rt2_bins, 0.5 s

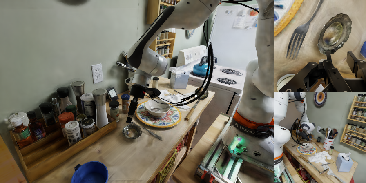R 391 328 68, -22 58 -78, -61 55 58, 35. Camera 21 661 468, 63 -64 -45, -70 -71 4

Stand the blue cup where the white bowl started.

0 116 175 135 102 120 139 152
